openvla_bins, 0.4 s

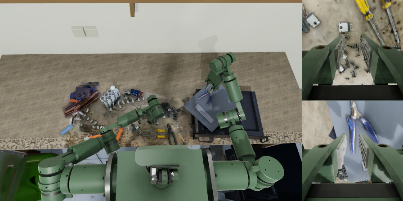R 383 -75 1201, -2 39 92, 54 78 -32, 22. L 19 145 1268, 4 44 90, -57 74 -34, 27. Camera 1283, 2 -40 -92

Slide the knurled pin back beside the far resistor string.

128 128 128 128 128 128 73 102 95 146 139 159 225 68
